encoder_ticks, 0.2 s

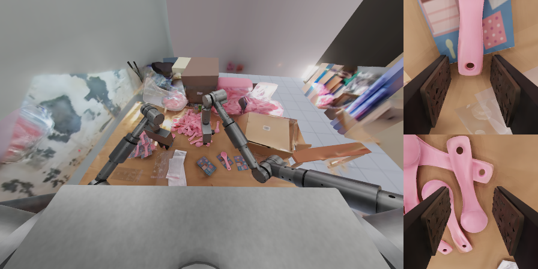R joints 147 -123 -82 -67 -5 112 115, 491 -23 43, 0 0 -100, -99 -10 0, 37. L joints 60 114 -75 -96 -9 117 -18, 459 234 15, 0 -1 -100, -39 -92 1, 35. Torso joints 316. Base. Head 0 52. Camera 83 0 637, 61 0 -79, 1 -100 1
3718,645,1119,1289,1991,3323,3360,37,2725,3342,1191,955,1947,3382,1843,35,316,0,0,2048,2048,2634

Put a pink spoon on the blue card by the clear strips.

3716,655,1086,1316,2022,3293,3413,36,2712,3342,1190,944,1945,3408,1842,39,316,0,0,2048,2048,2634
